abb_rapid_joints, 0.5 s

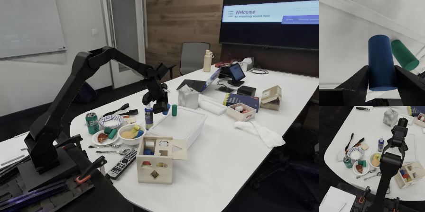R joints 0 134 102 -29 7 -128, 559 -28 203, 48 -13 -87, 73 60 31, 25. Camera -63 -586 617, 64 63 -44, 70 -72 -1
MoveAbsJ [-0.5,133.8,101.5,-28.5,7.4,-127.9], vmax, fine, tool0;
g_MoveTo 25.0;

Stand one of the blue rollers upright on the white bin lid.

MoveAbsJ [-3.3,147.6,122.0,-36.0,12.5,-159.9], vmax, fine, tool0;
g_MoveTo 12.4;
